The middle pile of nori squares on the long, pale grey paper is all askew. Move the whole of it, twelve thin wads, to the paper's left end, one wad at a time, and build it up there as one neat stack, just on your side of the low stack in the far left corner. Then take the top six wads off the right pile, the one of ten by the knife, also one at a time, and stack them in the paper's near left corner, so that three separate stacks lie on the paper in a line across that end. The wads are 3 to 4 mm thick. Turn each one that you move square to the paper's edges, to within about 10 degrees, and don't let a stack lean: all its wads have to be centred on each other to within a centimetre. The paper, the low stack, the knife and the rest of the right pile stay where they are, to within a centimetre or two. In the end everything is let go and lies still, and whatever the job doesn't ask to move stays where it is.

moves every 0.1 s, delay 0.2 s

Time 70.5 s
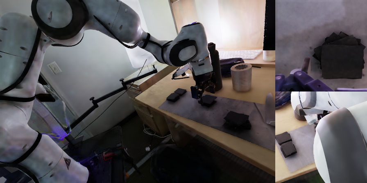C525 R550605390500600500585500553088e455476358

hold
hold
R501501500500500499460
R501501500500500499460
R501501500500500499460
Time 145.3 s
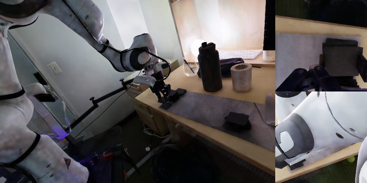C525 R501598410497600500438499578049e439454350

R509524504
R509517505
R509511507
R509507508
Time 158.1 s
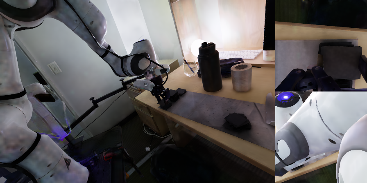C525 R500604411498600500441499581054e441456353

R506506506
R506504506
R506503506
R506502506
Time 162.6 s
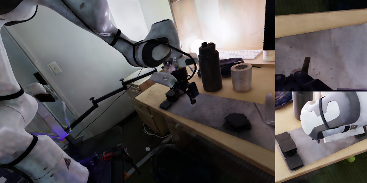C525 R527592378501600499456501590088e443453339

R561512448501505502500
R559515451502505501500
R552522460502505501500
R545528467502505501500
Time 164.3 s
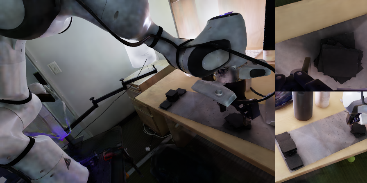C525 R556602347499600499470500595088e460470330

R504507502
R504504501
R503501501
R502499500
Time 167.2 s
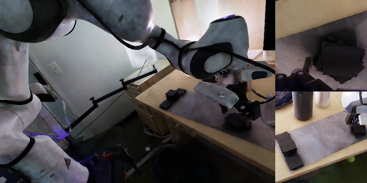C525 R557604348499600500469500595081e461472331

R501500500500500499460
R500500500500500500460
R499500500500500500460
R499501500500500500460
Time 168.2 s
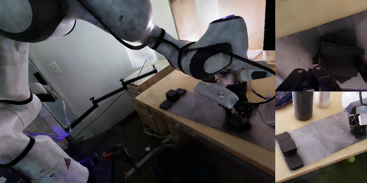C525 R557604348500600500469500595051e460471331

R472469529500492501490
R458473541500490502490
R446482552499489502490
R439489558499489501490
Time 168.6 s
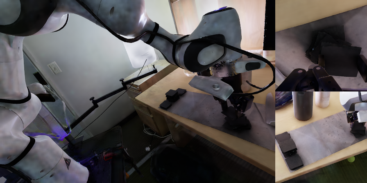C525 R555597353501600501465499594051e457467332

R438494560498489500490
R439496559498490499490
R441496558498491499490
R443496557498491499490
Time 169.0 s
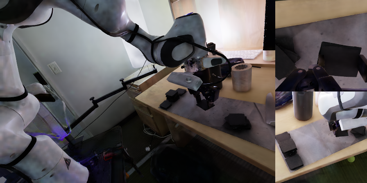C525 R538595372499600502454498589051e449459337

R444495557498491498490
R446495558499491498490
R449498555499492498490
R453501553499492498490
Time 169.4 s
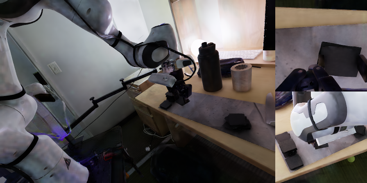C525 R519595392498600501444498583051e443455343

R463510542499492498490
R472518535499493498490
R486523521499494498490
R497528512499496498490
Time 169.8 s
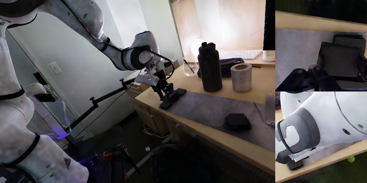C525 R503596408498600501435498576051e439453349

R504526506
R508523504
R510517504
R510511505
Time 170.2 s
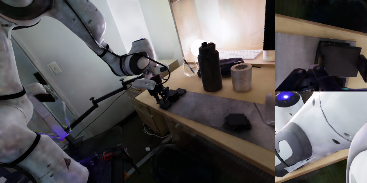C525 R499602411498600501431498572051e440455351

R511507506
R511504506
R511504507
R511504506
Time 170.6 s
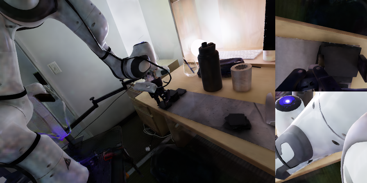C525 R498605411498600501431498572051e442457352

R511504506
R509504506
R507503505
R504502503
hold
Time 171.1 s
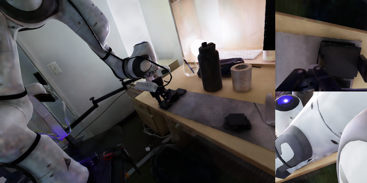C525 R500606412500600500431500573051e442458353

hold
R499499498
R498498498
R498498498
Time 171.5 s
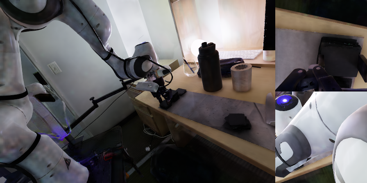C525 R501606413500600500432500573051e443459353

R498498498
R498498498
R498498498
R498498498
R498498498
R498498498
R498498498
R498498498
R498498499
R498499499
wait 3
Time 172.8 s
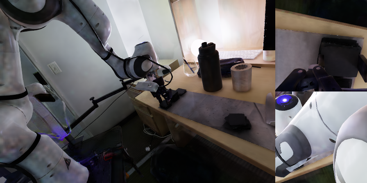C525 R501606412500600500432500573051e443459353

hold
hold
hold
R501500501500500500537
R501500501500500500537
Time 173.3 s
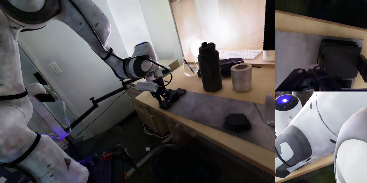C525 R501606412500600500432500573051e443458353

R501500501500499500537
R501500501500500500530
R501500501500500500522
R501500501500500500513
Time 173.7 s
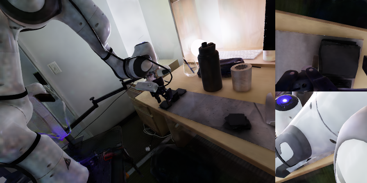C525 R501606412500600500432500573070e443458353

R501494501500500500505
R501487501
R505475495500506500500
R509465490500513500500
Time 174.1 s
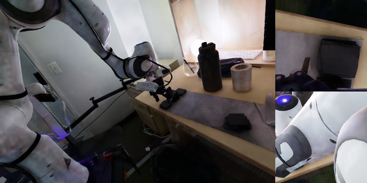C525 R501606412500600500432500573088e442458353

R522466474501520501500
R533470459501524501500
R544482444501526501500
R551492436501528501500
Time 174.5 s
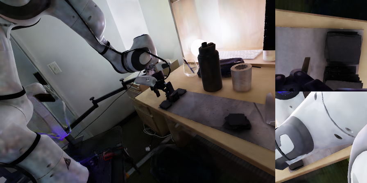C525 R505597409501600500440501580088e440454350

R554500435501528502500
R556503438501528502500
R558504441501528502500
R560507444502527501500
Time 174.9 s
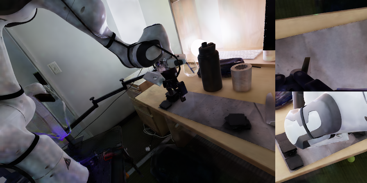C525 R520592389501600499463501593088e440453344

R561509444502527501500
R562511444502527502500
R560514446502528502500
R559516450502528502500
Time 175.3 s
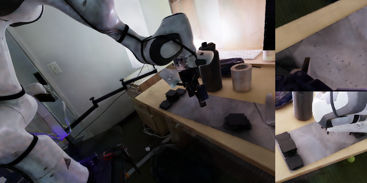C525 R536591369502600499489501599088e445455339

R551524460502526501500
R544531468502525501500
R531537482502521501500
R521539492502518501500
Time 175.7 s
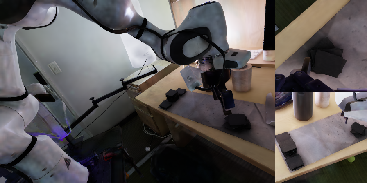C525 R551592352501600499516501599088e452462335

R514534500502512501500
R511528502501507501500
R510521503501504500500
R509516502501503499500
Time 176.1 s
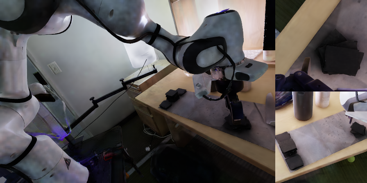C525 R555601348499600499530501595088e458468335

R508513502501502499500
R508511502
R508510502
R507510502
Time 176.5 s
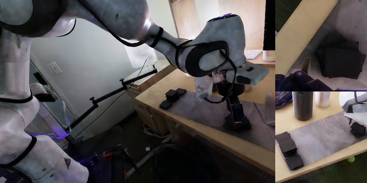C525 R556603348499600499532501595088e459470335

R507510502
R506510501
R505507501
R503504500
hold
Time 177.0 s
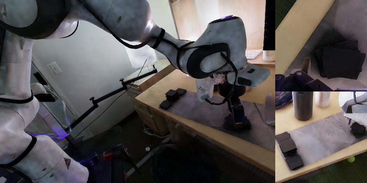C525 R557605348500600500533500594088e460472336

hold
R500497500
R499498500
R498498500
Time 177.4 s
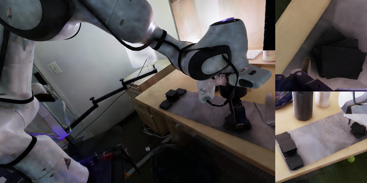C525 R558606348500600500533500594088e461473336

R498499500
R498499499
R498499499
R498499499
R498499500
R498499500
R498499500
R498499500
R498499500
R498499500
R498499500
R498499500
R498499500500501500460
R498499500500501500460
R498499500500501500460
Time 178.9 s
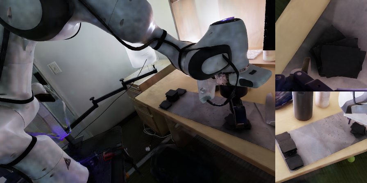C525 R558606348500600500533500594087e461473336

R498499500500501500460
R499499500500501500460
R499500500500501500460
R500500500500501500460
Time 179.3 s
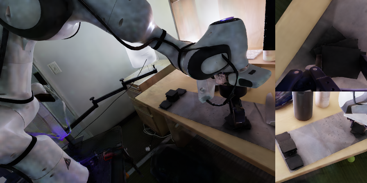C525 R558605348500600500533500594055e461472336

R500501500500501500460
R501501500500500500460
hold
R501494500
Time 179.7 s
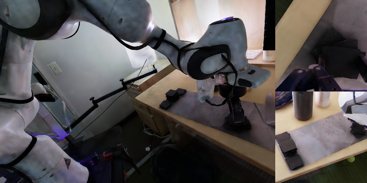C525 R557605348500600500534500594051e460472336

R501488500
R496476505500493500490
R489467510500487501490
R474467525500479501490
R461471538500474501490
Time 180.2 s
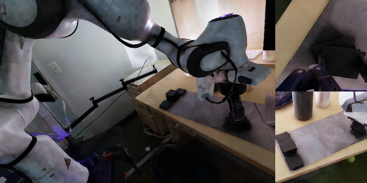C525 R558602349501600500533500594051e459470336

R448481550499472501490
R440489556499470500490
R438495558499470499490
R440497558499470498490
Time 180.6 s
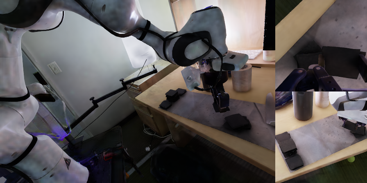C525 R548595362499600501513499599051e453463338

R441498557500470498490
R444497556500470498490
R446496556500470498490
R447496556500469497490
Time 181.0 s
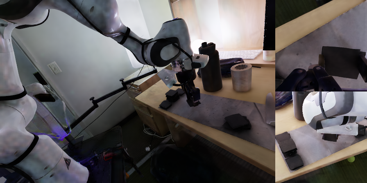C525 R529595382498600500486499599051e445457343

R451498555501469497490
R454501553501470497490
R463508544501471498490
R472515536501472498490
